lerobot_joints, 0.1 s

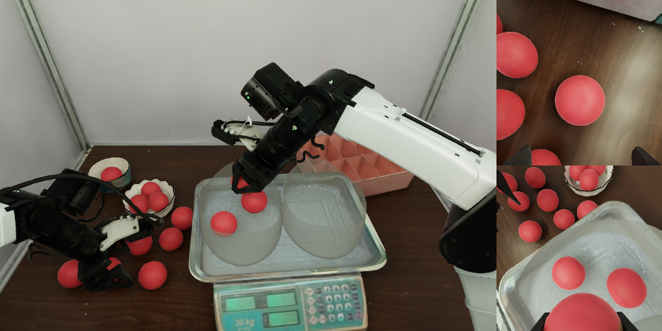R joints 53 121 134 -72 -8 -3, 286 17 249, 20 49 -85, 86 -50 -8, 49. L joints -20 67 42 -46 21 45, 205 259 90, 15 -45 -88, -93 -36 2, 80. Camera -162 14 657, 77 -1 -64, -1 -100 0
{"right_j1.pos": 53.1, "right_j2.pos": 120.9, "right_j3.pos": 133.8, "right_j4.pos": -71.9, "right_j5.pos": -7.6, "right_j6.pos": -3.2, "right_grip.pos": 52, "left_j1.pos": -20.0, "left_j2.pos": 67.4, "left_j3.pos": 42.2, "left_j4.pos": -46.0, "left_j5.pos": 21.4, "left_j6.pos": 45.4, "left_grip.pos": 84}

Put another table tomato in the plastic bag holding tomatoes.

{"right_j1.pos": 53.2, "right_j2.pos": 123.6, "right_j3.pos": 135.8, "right_j4.pos": -74.7, "right_j5.pos": -7.6, "right_j6.pos": -3.2, "right_grip.pos": 49, "left_j1.pos": -21.9, "left_j2.pos": 69.2, "left_j3.pos": 40.7, "left_j4.pos": -41.3, "left_j5.pos": 20.7, "left_j6.pos": 43.4, "left_grip.pos": 85}
